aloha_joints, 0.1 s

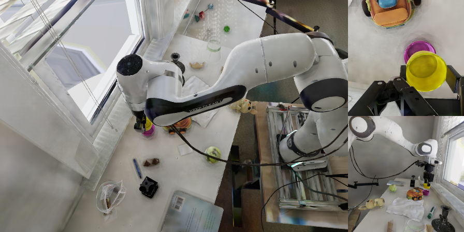R joints -2 22 4 -89 -3 111 7, 671 17 93, 0 0 -100, 7 100 0, 57. Camera 533 399 915, 3 -45 -89, -100 -7 0
[-0.037, 0.375, 0.077, -1.554, -0.045, 1.938, 0.130, 0.66]

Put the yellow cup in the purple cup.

[-0.037, 0.374, 0.077, -1.563, -0.041, 1.947, 0.130, 0.20]
